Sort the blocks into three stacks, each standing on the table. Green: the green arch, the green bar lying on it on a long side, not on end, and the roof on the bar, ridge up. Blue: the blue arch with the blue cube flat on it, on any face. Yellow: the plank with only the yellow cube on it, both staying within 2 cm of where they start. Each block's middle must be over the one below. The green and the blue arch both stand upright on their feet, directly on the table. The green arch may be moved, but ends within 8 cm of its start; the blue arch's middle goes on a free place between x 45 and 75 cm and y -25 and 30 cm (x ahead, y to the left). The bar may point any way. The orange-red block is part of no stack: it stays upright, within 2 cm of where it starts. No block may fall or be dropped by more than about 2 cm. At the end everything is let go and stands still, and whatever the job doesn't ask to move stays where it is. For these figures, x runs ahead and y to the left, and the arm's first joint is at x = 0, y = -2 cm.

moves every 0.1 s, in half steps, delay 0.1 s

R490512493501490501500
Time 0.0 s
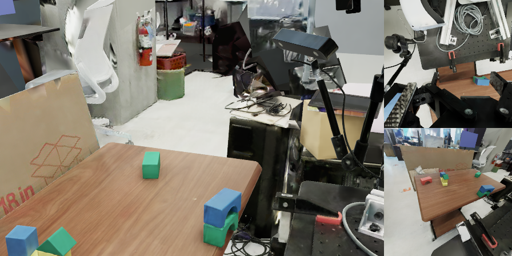C520 R552518414509598482455488411088e632421347

R480524486502478504500
R462546476503462506500
R452560472503450506500
R445568468504444507495
R445570468505444510495
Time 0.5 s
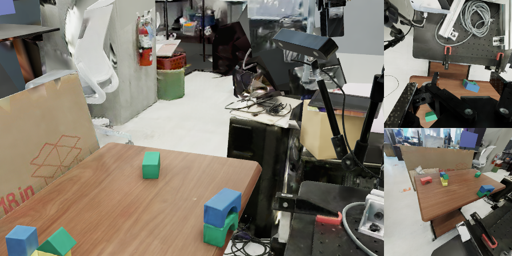C520 R544528408510599487487488402088e629420351

R445568468505444510488
R445570465503442508492
R442570468503442508486
R442570468503442508493
R444572466503442508486
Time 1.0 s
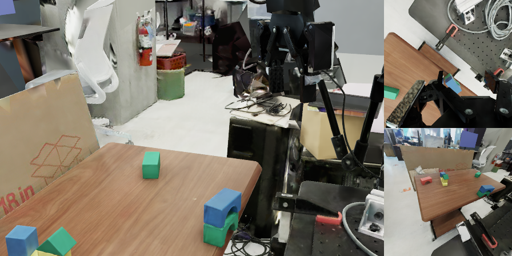C520 R529547398507600495543492410070e616418359

R442574465503444508492
R448568470502450510490
R454562473500454508500
R468546481500468506500
R476538488502480504500
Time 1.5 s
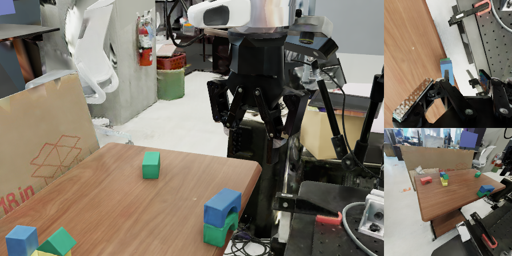C520 R516564390501600500580499440055e597418363

R487516496500490503500
R496504499
hold
hold
hold
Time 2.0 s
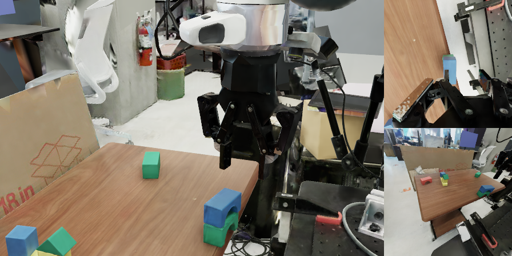C520 R514568389500600500584500445055e589419363

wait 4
R480516501
R460530501500498500500
R459550500
R473556499
R490544502
R494530500
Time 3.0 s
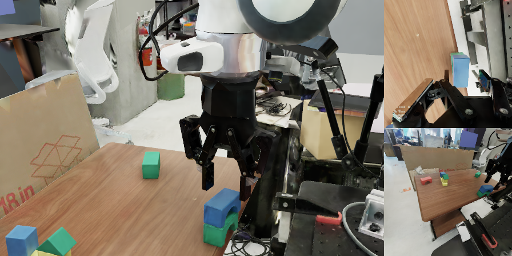C520 R508577389500600500584500446055e577423362

R497520500
R497516500
R497510500500500500460
R497504500500500500460
R499500499501500501460
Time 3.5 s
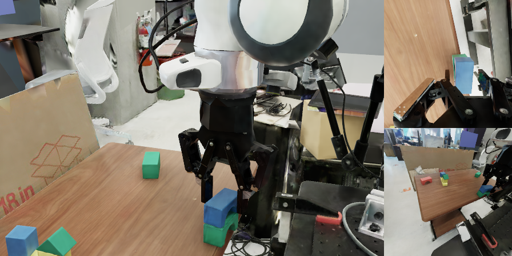C520 R507581389500600500584500446049e572425363

R500502500500500500460
R500502500500500500465
R501502499500500500471
R501502499501500499471
R501502499501500499471
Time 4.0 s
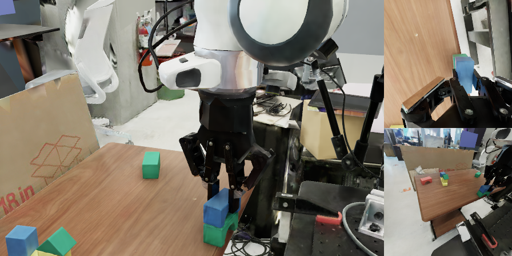C520 R507581389500600500584500446029e572425363

hold
hold
hold
R496488502
R490474505
R454478523500498500490
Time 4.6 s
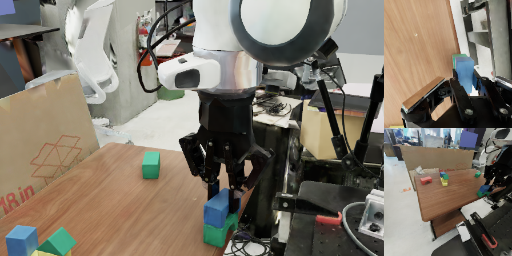C520 R507580389501600500584499446029e571426363

R422492536
R400520546500498500490
R395532544499496501490
R420528535
R444520527
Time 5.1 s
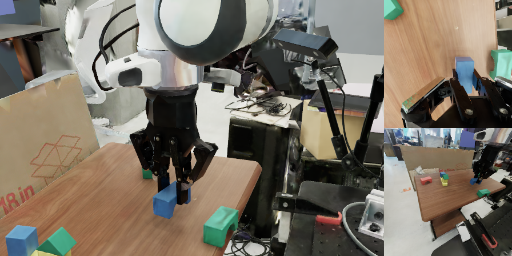C520 R487583398501600501585500448029e560433365

R471516511
R482516502
R493514502
R493508504
R494500503
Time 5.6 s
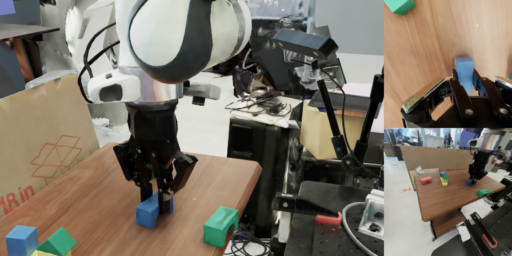C520 R482588401501600500585499448029e553438367

R494500503
R494500503
R494500503
R496500502
R496500502
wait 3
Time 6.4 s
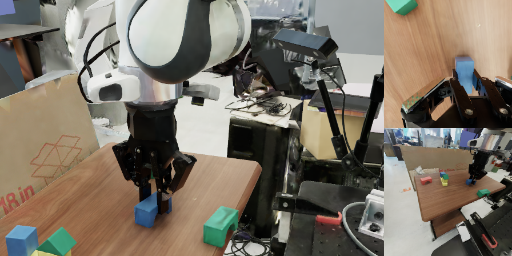C520 R482588401500600500585500448029e553439367

hold
R499500499500500500527
R499498499500500500527
R500498500500500500527
R499496501500500500520
R500496500500500500512
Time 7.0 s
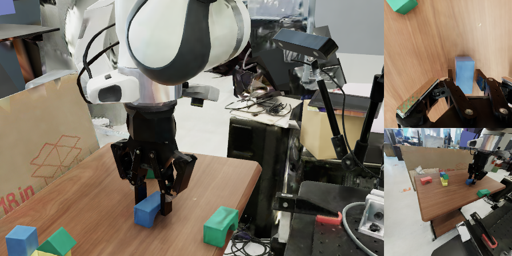C520 R481589401500600500586500448048e553439367

hold
hold
hold
hold
hold
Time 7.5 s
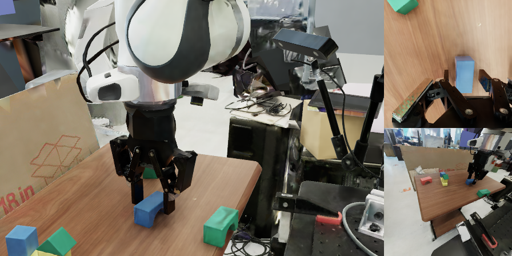C520 R481588401500600500586500448056e554438368

hold
R500480506500498500500
R500460508
R497450547500482500500
R495458584501466499500
R491480623501458499500
R484492628499454499500
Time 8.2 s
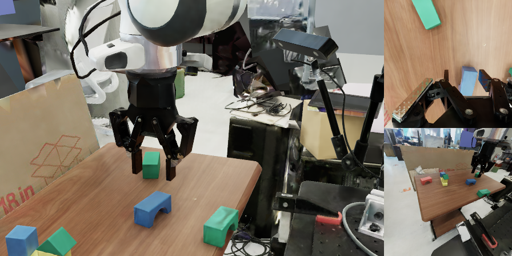C520 R481579414500600501594500465056e557436371

R481506617497458500500
R485512607499460499500
R487518573500472500500
R489520547500482500500
R492514517499490501500
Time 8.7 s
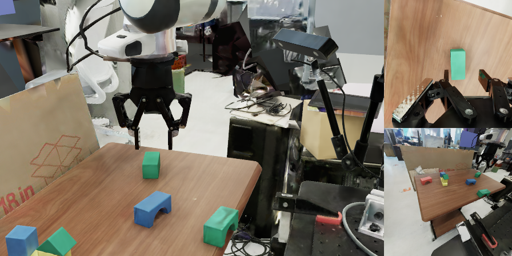C520 R478580440500600501600500498056e555444384

R495504506
hold
hold
hold
hold
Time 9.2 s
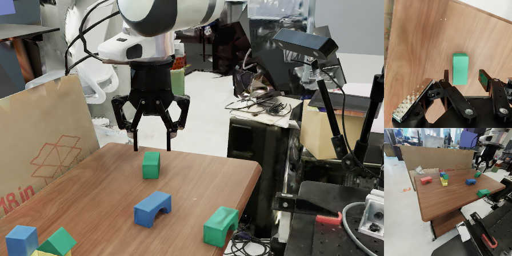C520 R478581442500600500600500501056e554446386

R497518500
R496536502
R496540502
R496530502
R497514500
R499512501
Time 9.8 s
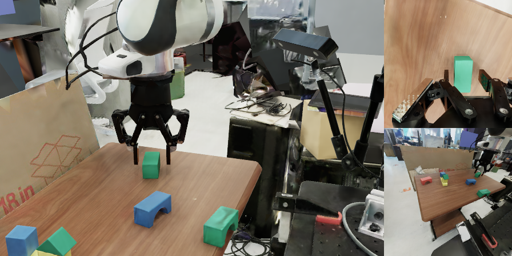C520 R477588441500600500600500500056e551449388

R499510501500500500460
R497504500500500500460
R496500502500500500460
R499500501500500500460
R500502500500500500465
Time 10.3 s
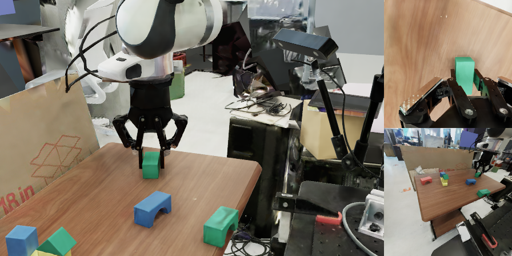C520 R477589442500600500600500501032e551450388

R500502500500500500471
R500502500500500500471
R500502500500500500471
R503478494
R505454491500502500490
R530436451500512500490
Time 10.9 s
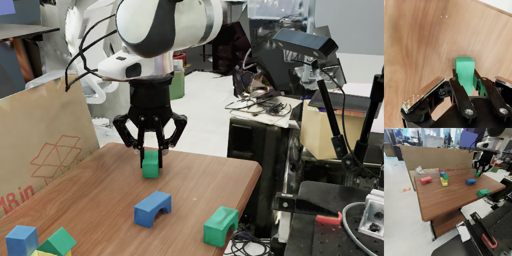C520 R477588441500600500600500500029e552448387

R550436415501522499490
R567460385501526499490
R569474383503528500490
R574490386503530500490
R570494385503530500490
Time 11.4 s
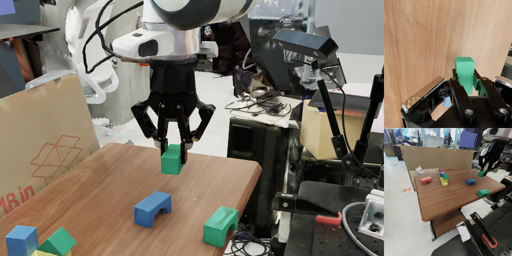C520 R490577417501600499598499478029e564432375

R565500390501528501490
R559504402501526501490
R547508426501520501490
R532510445501514501490
R516514474501508501490
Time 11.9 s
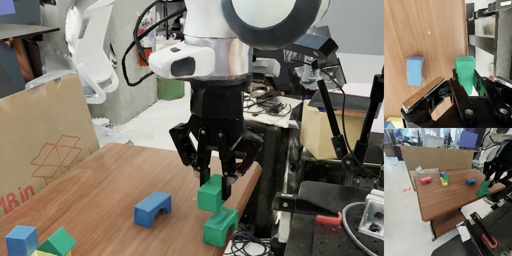C520 R505578391501600500590499456029e574425365

R510516487
R501514496
R500512497
R500506500
hold
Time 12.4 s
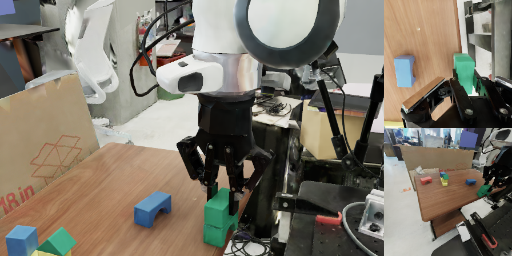C520 R507582389500600500589500454029e572426365

hold
hold
R500498500500500500527
R500498500500500500527
R500498500500500500527
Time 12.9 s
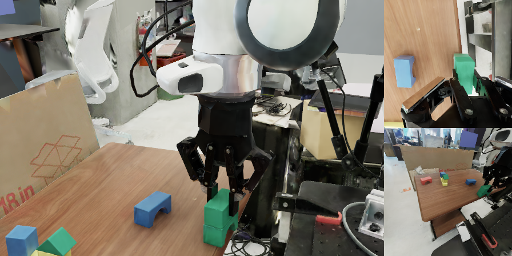C520 R507582389500600500589500454032e572426365

R500498500500500500520
R500498500500500500512
hold
hold
hold
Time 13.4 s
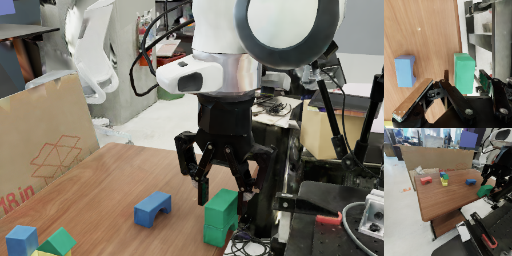C520 R507582389500600500589500454056e573425364

R497478497500502500500
R494454497500506500500
R468438484500526500500
R445442473501546499500
R422464463500556497500
R417478466500560497500
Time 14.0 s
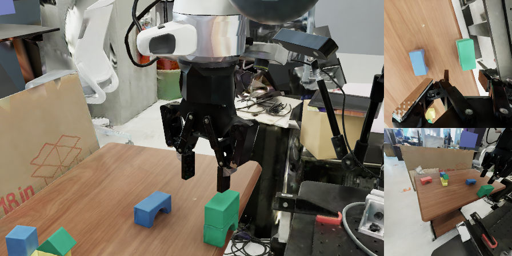C520 R498569384500600500575500433056e578423362

R417490469501562499500
R417494463501562499500
R418496461500562500500
R417500466500562500500
R416508467501562499500
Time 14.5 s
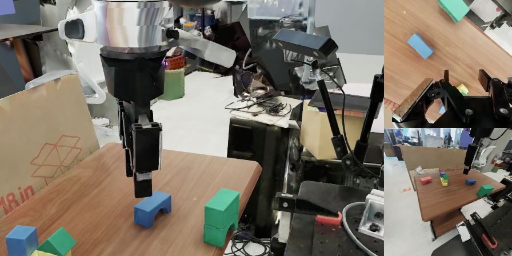C520 R477566375500600500524500403056e568427358

R415512464501562499500
R421516467501556499500
R430520472500552500500
R450526480500536500500
R466530487500522500500
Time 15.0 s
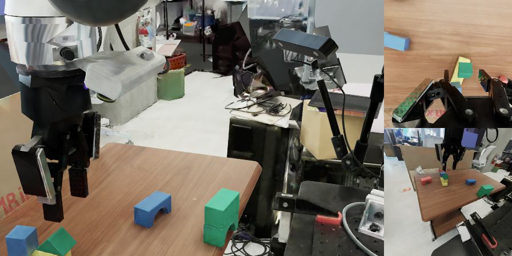C520 R458570366500600500472500404056e555436353

R486518495501512499500
R492504500
hold
hold
hold
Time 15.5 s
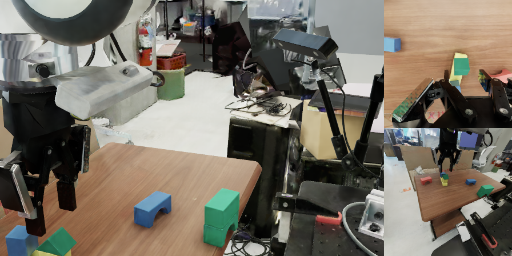C520 R455573365501600500465500406056e551439352

hold
R501518499500498500500
R503532497
R501536499
R499528499
R497514500
R497512500
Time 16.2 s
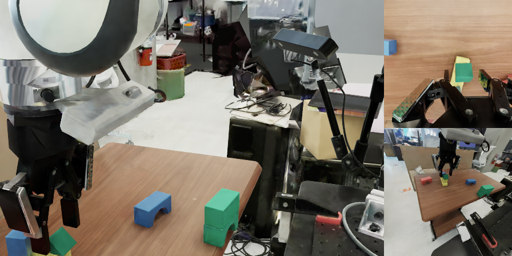C520 R455579365501600501466501406056e548442352

R497508497499498501460
R497504497499498501460
R499500499499500501460
R497502500499500501460
R499502499499500501465
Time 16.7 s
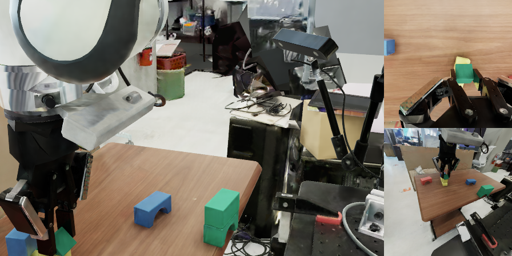C520 R455580365501600500466500406032e548442352

R499502499500500500471
R501502499500500500471
R501502499500500500471
R506484503
R511464505
R550454523500504500490
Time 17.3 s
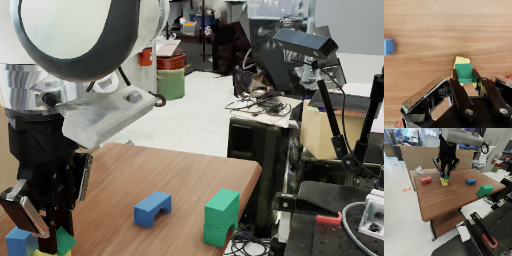C520 R455579365500600500466500406029e550441352

R586458540501506499490
R615476553503506500490
R616482554501506501490
R621492556500508503490
R619496557500508503490
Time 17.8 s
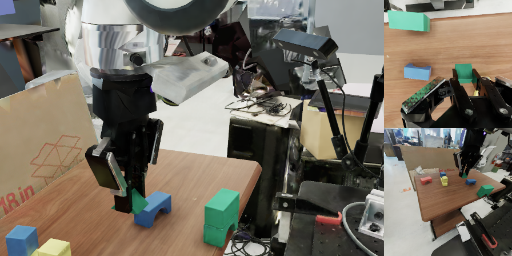C520 R480571376501600500461500408029e565429356

R609502550501506501490
R596504544500504500490
R569506532
R550508525501502501490
R524514512
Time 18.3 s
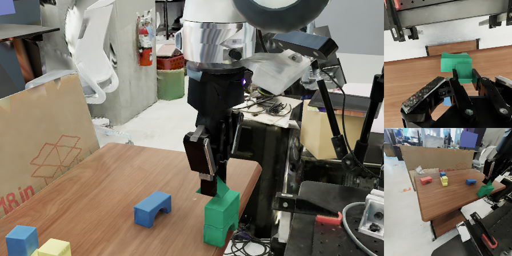C520 R504573387500600500456500410029e578422361

R511518505
R500514503
R497512503
R497504503
hold
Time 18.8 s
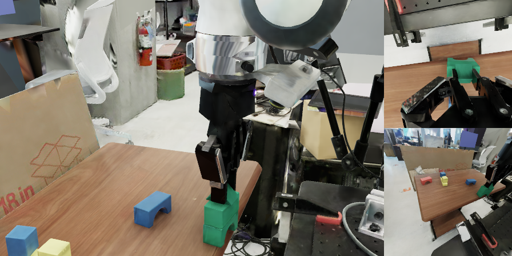C520 R507576388500600500456500410029e577423361

hold
hold
R499502501500502500527
R500500500499502499527
R500500500500500500527
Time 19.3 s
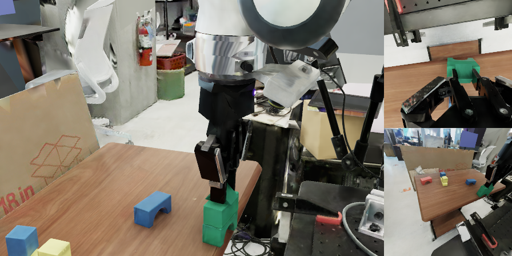C520 R507576389500600500455500411033e577423361

R499498499500500500520
R499496499500500500512
hold
hold
hold
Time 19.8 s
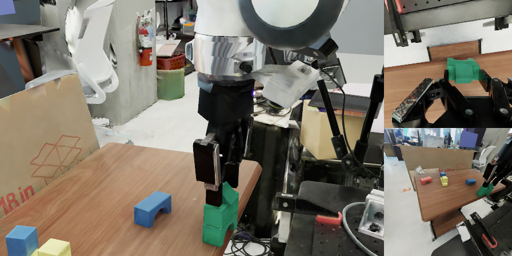C520 R507576388500600500456500410056e577423361

hold
hold
R497478500
R493456499
R456444489500494500500
R420454480500490500500
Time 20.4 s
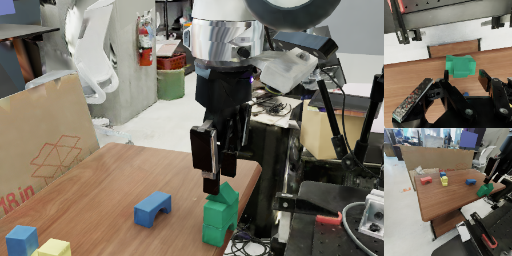C520 R505570388500600500456500410056e579422361

R382480471500488497500
R370498471500488497500
R366512473499486499500
R370516471497486500500
R372522470499486499500
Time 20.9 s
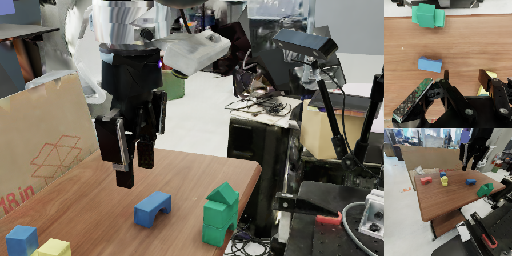C520 R474567381500600501468501405056e565429358

R370528471499486499500
R380536473499488499500
R392540478497490500500
R429538485497494500500
R457536490499496499500
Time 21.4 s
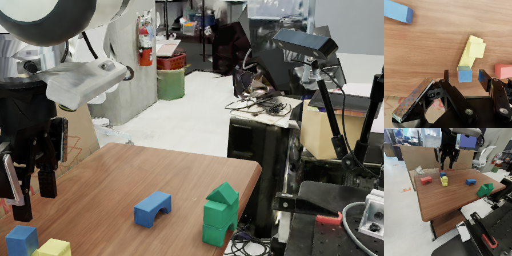C520 R445575374500600501478501402056e545445356

R484520496
R491506497
hold
hold
hold
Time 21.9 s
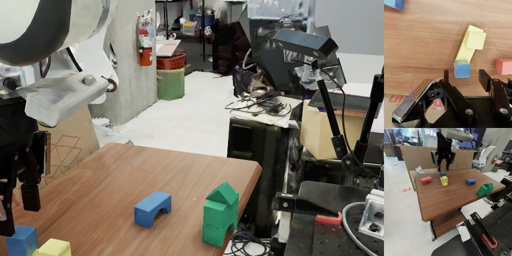C520 R441578373501600501479501402056e541450356

hold
R500518497499496501500
R500536497
R499540499
R499530499
R497514497
R496512499
